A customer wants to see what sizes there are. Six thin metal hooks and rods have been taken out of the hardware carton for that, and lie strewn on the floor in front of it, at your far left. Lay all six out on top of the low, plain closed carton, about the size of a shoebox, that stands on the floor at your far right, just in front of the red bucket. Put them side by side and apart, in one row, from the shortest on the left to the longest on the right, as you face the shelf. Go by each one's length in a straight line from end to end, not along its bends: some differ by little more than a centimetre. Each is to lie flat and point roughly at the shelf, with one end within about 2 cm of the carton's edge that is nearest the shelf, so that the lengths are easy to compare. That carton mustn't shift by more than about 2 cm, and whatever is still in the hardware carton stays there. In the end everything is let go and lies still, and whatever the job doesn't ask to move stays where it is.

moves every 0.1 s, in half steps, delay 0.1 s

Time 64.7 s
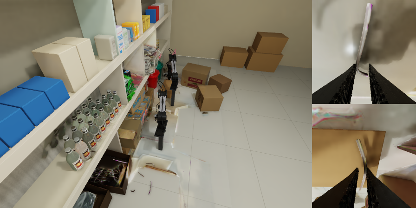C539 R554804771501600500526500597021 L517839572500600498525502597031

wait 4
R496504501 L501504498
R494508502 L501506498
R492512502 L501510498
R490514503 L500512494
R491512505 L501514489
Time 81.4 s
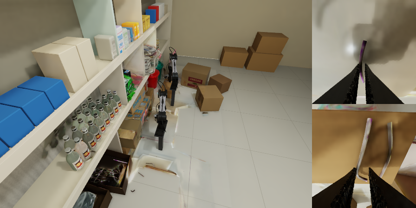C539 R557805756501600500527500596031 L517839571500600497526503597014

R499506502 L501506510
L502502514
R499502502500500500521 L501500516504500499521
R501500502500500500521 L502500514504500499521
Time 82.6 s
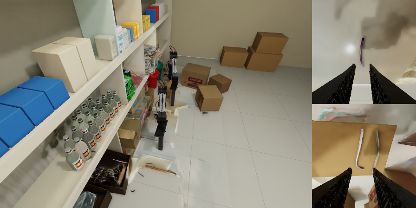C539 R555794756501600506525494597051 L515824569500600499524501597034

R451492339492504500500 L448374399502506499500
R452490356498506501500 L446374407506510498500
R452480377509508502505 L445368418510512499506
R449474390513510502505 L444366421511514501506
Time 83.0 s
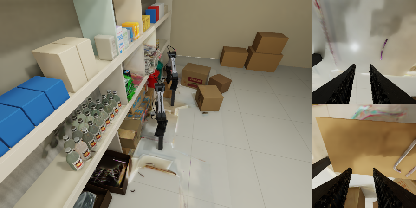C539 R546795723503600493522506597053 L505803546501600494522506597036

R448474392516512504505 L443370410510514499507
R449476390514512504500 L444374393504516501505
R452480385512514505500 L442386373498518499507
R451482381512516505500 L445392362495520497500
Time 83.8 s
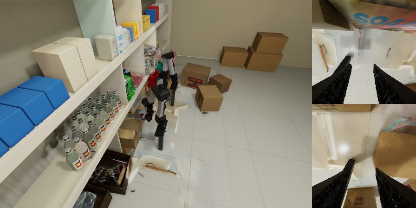C539 R532792681505600498514501599062 L480770513496600503518498598051

R467502366505530509500 L488454324490540488506
R473510366502534508500 L496460328492544488500
R482524366500538506505 L504468334497548488506
R488536366499540504505 L498468342500552494500
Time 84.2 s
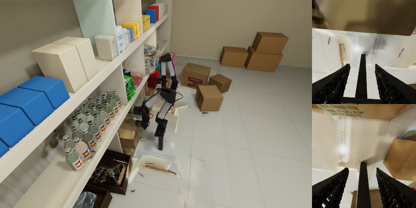C539 R526793655503600501510498600067 L474763479501600497517502599059

R480544366498540507506 L492474344502552499506
R470544361496538509500 L492484344502552501505
R472548360494536508500 L499514346503550503507
R481548362495532506500 L497536347500546508500
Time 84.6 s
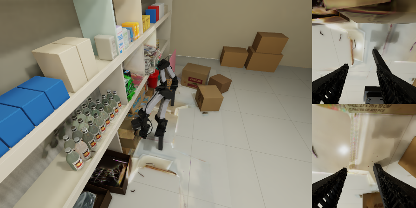C539 R523802632501600502514498599072 L476762452505600500524499597067

R489552368496528501505 L495580370497542511506
R495552374498526499505 L494610387492538515500
R501554383501522496500 L492638417490532515505
R508556391504520493500 L494650431486526517500
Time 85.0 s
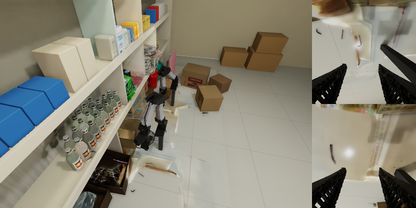C539 R518811606497600496520504598076 L481779437508600505533493594074

R513558394508516491500 L499660452484520517500
R516558397510514491500 L503662466484516515500
R517562401510512491500 L502662472482512516500
R519564407512510490500 L501660475480510516500
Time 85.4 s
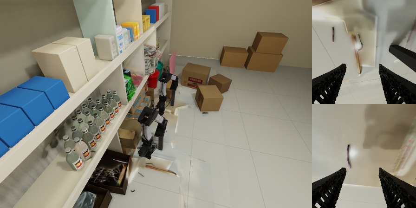C539 R517822582497600494521507598076 L487808437508599508537490592075

R519570442514510490500 L491650469478510517500
R519574474514510490500 L481640458476510517500
R520564511516510489500 L471604452478510517500
R518554526514508492500 L473574458482508516500
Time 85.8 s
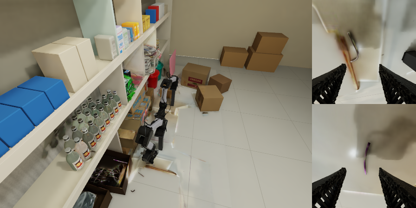C539 R517832569497600494522506597076 L489830439507600505539493592075

R510534528512508492500 L473540466485508513500
R503522524508508493500 L478524483492510509500
R501516518507508494500 L481516493496508507500
R502514520505506494500 L484514494498508507500
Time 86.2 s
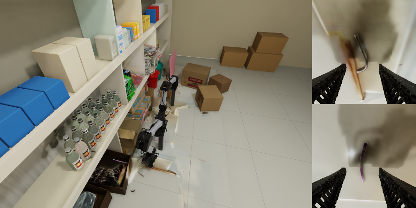C539 R518838570499600497524503597076 L487839434503600499540500592075

R504514522507506494500 L485510498500508506500
R504512522507506494500 L485508500499508504500
R503510518505506496500 L485504500499508504500
R503506518505506496500 L488502501499508504500
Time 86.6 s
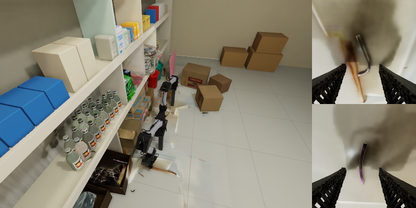C539 R518840571499600498524502597076 L487841433503600498540501592075

R505504517505506494500 L490500501499506504500
R503504518505506494500 L488500501499506504500
R503504518505506496500 L488500501499508504500
R503504516505506496500 L488500501499508504500
R503502516505504496500 L490500501499506504500
R502502514503504497500 L490500503501506504500
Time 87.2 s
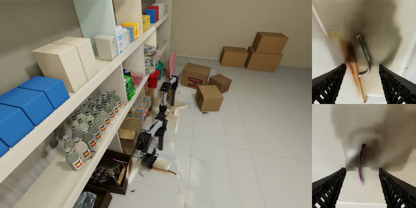C539 R518840572500600499525501597076 L487841433502600497541502591075

R501500510 L490500503
R500500508 L492500502
R500500508 L492500502
R502500506 L492500502
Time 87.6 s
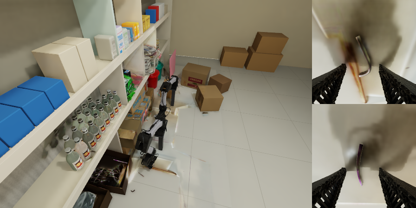C539 R518840572500600499526501596076 L486841433502600497542502591075

R502500506 L492500502
R502500506 L492500502
R502500506 L492500502
R501500504 L492500502
L492500502
L492500502
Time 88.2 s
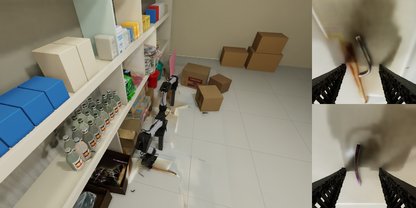C539 R518841573500600500527500596076 L486841433502600497543502590075

L492500502
R499498498500500500489 L492500502501500504489
R499498498500500500489 L492500502501500504489
R499498498500500500493 L492500502501500504493
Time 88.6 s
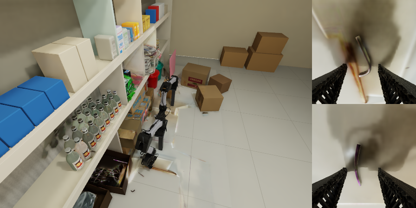C539 R518841573500600500527500596069 L486841433502600497543502590068

L492500502
L492500502
L492500502
R499500498500500500460 L492500502501500504460
R499500498500500500460 L492500502501500504460
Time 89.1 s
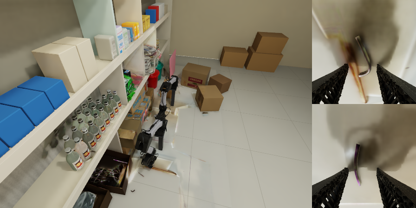C539 R518841573501600500527500596057 L486841433502600497543502590056

R499500496500500500460 L494500502501500504460
R499500496500500500474 L494500502503498503470
R499500496498500501484 L494500502503498503470
R499500496498500501487 L494500502503498503470
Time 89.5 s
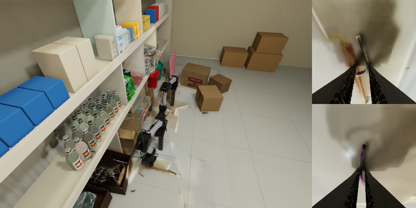C539 R519841573501600501527499596014 L486841433502600497543502590030

R499500496498500501487 L497500503
R499500496498500501487 L497500505
R499500496 L497500505
R499500496 L497500505
R499500496 L483484478495500506490
R499500496 L468466453488500510490
R485470469493500504490 L470442453488500510490
R472440441485500506490 L474422453488500508490
R474424445485500506490 L490388480494498500490
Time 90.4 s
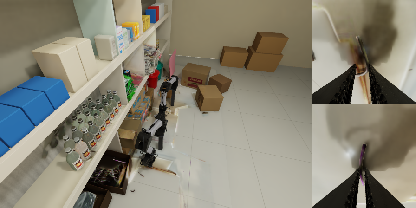C539 R519841573501600500527499596014 L481836428495600493543508590030

R475408451485500506490 L506368513502498491490
R488398495491500505490 L507348531507498488490
R500404542500500500490 L501340533509496487490
R508418593504498499490 L497336534508494485490
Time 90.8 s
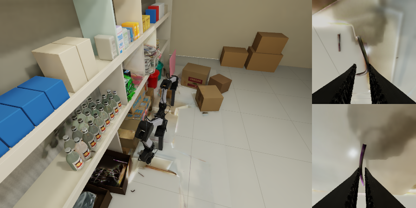C539 R517830571500600497527503596014 L479817429494600494544508590030

R507430617502498499490 L500336542510494485490
R505432626499496502490 L506334557511492482490
R501432618495494504490 L514334571513492482490
R494426600490492507490 L517336587513490482490
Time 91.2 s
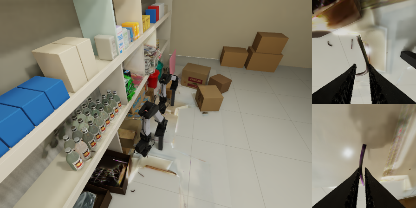C539 R523820600505600506530492595014 L471786432492599493544510589030

R486422589486490510490 L523342600513490480490
R485422590484488511490 L528360623513488480490
R484424594484488511490 L531372635509486481490
R486428602486488510490 L539404655507482481490
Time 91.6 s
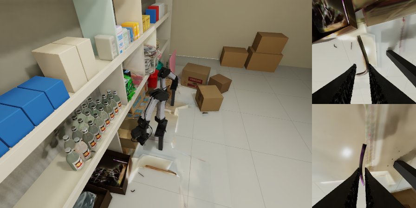C539 R524810618505600505532494595014 L469765446493600496545507589030

R487432604488486510490 L548430665503478482490
R491436611492484509490 L557462667501472483490
R494440616493480510490 L568486663499466484490
R496444622495478510490 L580516652496460485490
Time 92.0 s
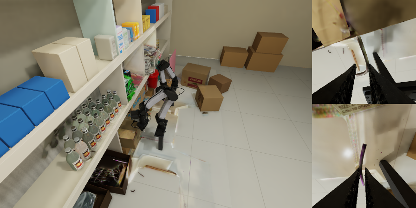C539 R524799638504600501536498593014 L469754475494600501550502587030

R502450629496476507490 L574532639493456490490
R508462633499472504490 L568554626491452496490
R517472637501468502490 L552568620490450503490
R532484637501464498490 L541588619495452510490
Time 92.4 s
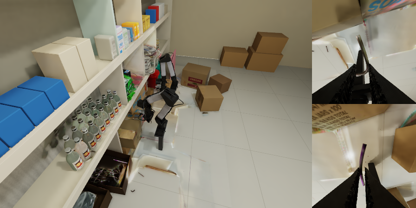C539 R524792665499600500542501591014 L486761504507600497548499588030

R537492635501462496490 L530596625501454518490
R532496637501460498490 L524604631506460521490
R522500641502462499490 L520606640511464524490
R530504639499464498490 L517608651515468523490
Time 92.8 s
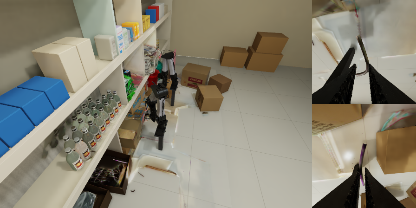C539 R529791689499600501540500591014 L498779518509599487539508592030

R537504635499466496490 L514604671524472524490
R541504632497468497490 L516604675525476522490
R540504630497472497490 L522606662523480520490
R543506627494476495490 L530608652518484518490
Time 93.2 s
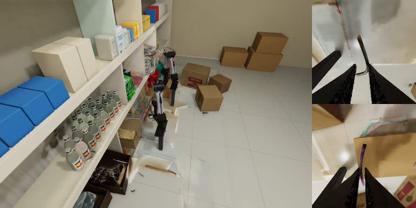C539 R534792711499600502536498593014 L504795537506599491533507594030

R545506624494480495490 L536610644515486516490
R548506623493482496490 L538610637513488515490
R550506621493484496490 L540610630510490514490
R540526588493486496490 L531610606508490512490
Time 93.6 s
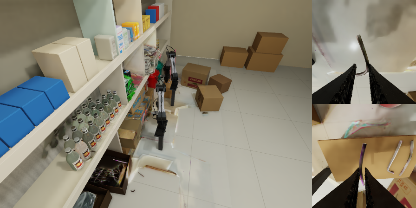C539 R541793736499600504533497594014 L514816559505600496531503595030

R528546554491486496490 L522610581504490513490
R515554510488488495490 L503590539500490513490
R507552496491488496490 L491570511496492514490
R499532496495490497490 L478542496496492514490
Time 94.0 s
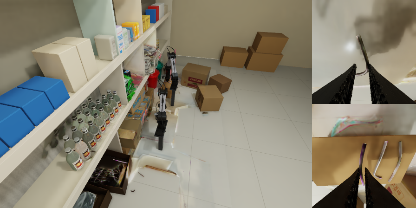C539 R545800746500600501531500595014 L520834573505600500528499596030

R493520504499490498490 L471528500498494513490
R493510512504492499490 L471514502500494513490
R494504514504492499490 L473506502500496513490
R496502514506492498490 L475502501500496513490
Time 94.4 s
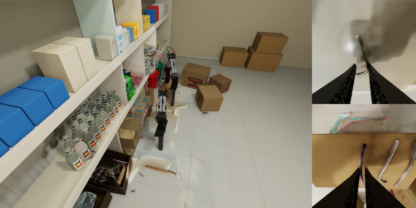C539 R546804744500600497530502595014 L520838572505600498527500596030

R496502514506492498490 L475502501500496513490
R495502512504494499490 L475502501500496513490
R495502512504494499490 L475502501500496513490
R496502509504494499490 L475502501500496513490
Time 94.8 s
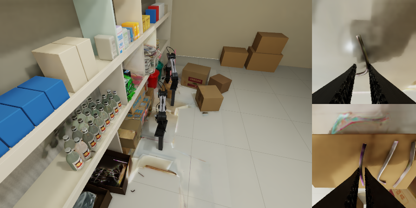C539 R545804745500600498529502596014 L520838572505600499527500596030

R496502507 L477502498499498511490
R497502505 L480502497499498511490
L484502496498498509490
L489500497
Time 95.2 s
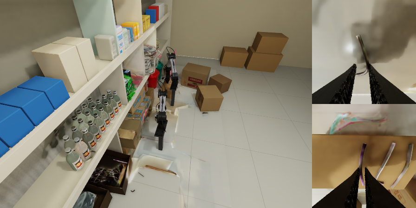C539 R545804746500600500527500596014 L518838572502600499526501597030

L493500498
L498498501
hold
hold
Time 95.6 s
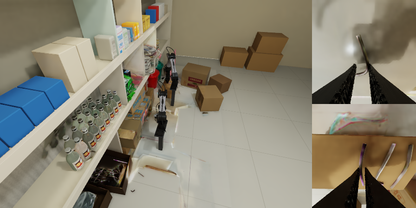C539 R545804746501600500527500596014 L517838572500600498525502597030

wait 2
R500504500 L502502501
R500506500 L502506501
R499510498 L502508501
R499510498 L502512499
R500508500 L501510498
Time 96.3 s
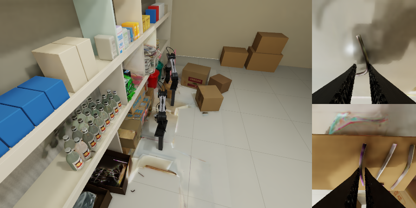C539 R545805746501600500526500596014 L517839572500600498525502597030

R500504500 L501508498
R499502502500500500521 L502504499499502498521
R500502500500500500521 L502504501502502499521
R495474520509500502518 L505474532508502498519
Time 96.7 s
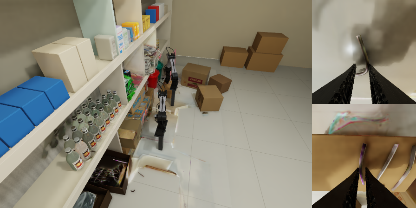C539 R545806746501600500526500596025 L517840572500600498525502597040

R494446537515502502500 L507444558516502497500
R493430533515502502500 L506422555516500497500
R494414529513500502500 L506400550516498497500
R491412490507500502500 L493372512510492497500
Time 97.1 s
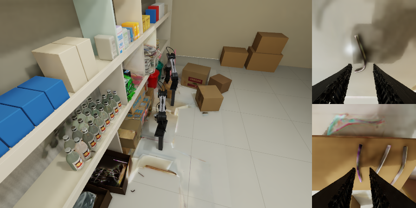C539 R545803749500600504526496596034 L517837574500600500525500597050

R490420445496502499500 L482362468504486499500
R482454382487502500500 L467360422498478499500
R476480347485502498500 L455362403496474499500
R472494333489504497500 L450362400498470499500
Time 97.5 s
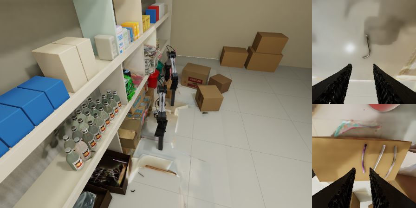C539 R542794741500600503524497597034 L514818566500600499518501598050

R470496348496508499500 L449360404500468500500
R466484375507510502509 L448356409504466499500
R464478390512512505509 L448352409504464499500
R460478391514514506510 L446356399502460499500
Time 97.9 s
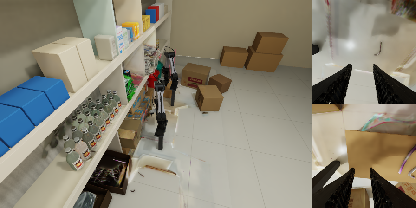C539 R537795709504600494520505598043 L504794548500600498498502600050

R461480388512514507506 L445362391500458500500
R462484384510516505509 L445372374498452499500
R464484383508518506506 L443380362495446497500
R465484381509520508509 L442396350492434494500
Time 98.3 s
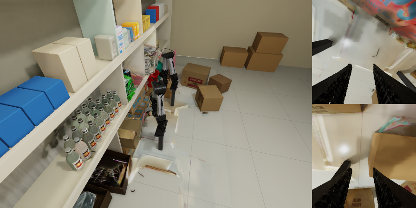C539 R532793690504600497517503598052 L493774536499600503475497597050

R470486375507524508506 L441408342490428493500
R475488372505526509509 L450430329489416491500
R477492371504530507506 L459444322490408488500
R481504370502534508509 L472466319494400487500
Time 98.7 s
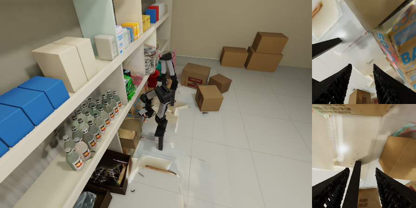C539 R527792665504600500511500599064 L476757510497600502428496569050

R483514370500536508506 L477482321497396488500
R490528372499538504509 L487504329499398490500
R486536373499538502506 L490520338502402493500
R473542370498538507509 L493542346503410497500
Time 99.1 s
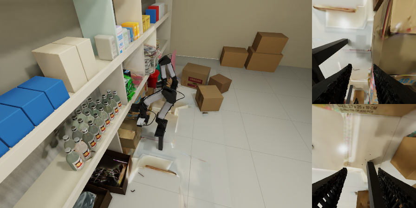C539 R526795646503600502511498599074 L470755482500600499401500515050

R472544369496536507506 L486558352504418499500
R480548373497532503509 L471580358500432508500
R485548377496528501506 L457594360496442514500
R490550380498524499509 L443606362491452519500
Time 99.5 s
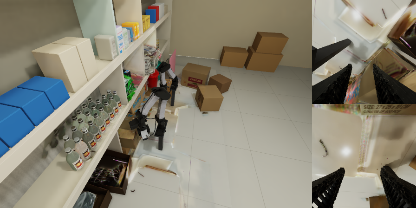C539 R520804623500600500516500599084 L474765459511599505408512463050

R497552388501522496506 L433614357486458523500
R503554395504520493506 L429622358482464524500
R504556401508518491500 L434630361480468523500
R509558404508514491500 L440636365481470520500
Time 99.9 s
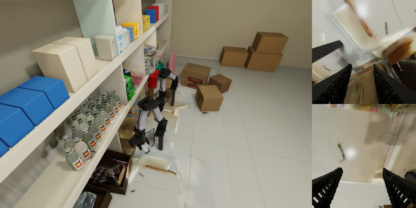C539 R516814596497600495521505598094 L471789439509599509422513438050

R510560407510512491500 L449638369480468518500
R515564414512510490500 L457642375482468516500
R514568421514510490500 L463644382483470513500
R516570454514510490500 L470640403485474513500
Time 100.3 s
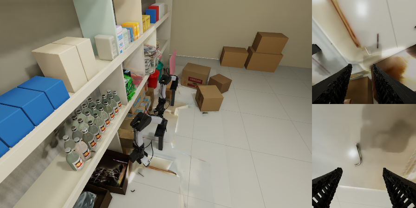C539 R514825574497600494521507598094 L467815422505600507434509425050

R516570485514510490500 L473634420486478510500
R518558520516510489500 L479602450488484510500
R515548529514508492500 L482576468492488507500
R508530529510508493500 L482542480492494507500
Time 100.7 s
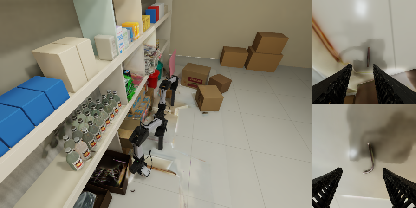C539 R515835569498600496522504597094 L465833415503600505441506420050

R500520523507508494500 L477528486492498507500
R500516521507508496500 L480518489493500506500
R499518519505508496500 L483516492493500506500
R504516520505508496500 L486514494495500506500
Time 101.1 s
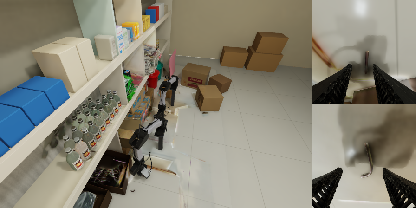C539 R515838570499600497523503597094 L464838414502600504442505418050

R502514520507508496500 L486512494495502504500
R501510516505508496500 L486508494495502504500
R500506515505508496500 L486506494495502504500
R501504518505506496500 L488504495495502504500
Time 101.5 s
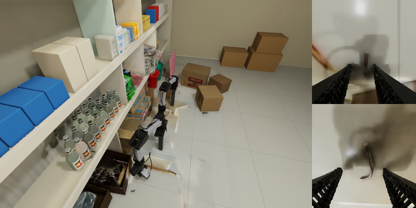C539 R515840570499600498523503597094 L464840414502600504443504418050

R502504520505506496500 L488502495495502504500
R502504520505506496500 L488502495495502504500
R502504520505506496500 L488502495495502504500
R503504518505506496500 L491502496
R503504518505506496500 L494502500
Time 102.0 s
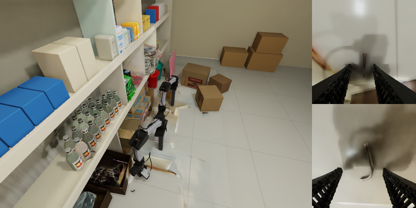C539 R515840570499600498524502597094 L464840412501600502443502418050

R503504518505504496500 L495502504
R501502512 L497502505
R502500508 L502500506
R503500503 L503500503
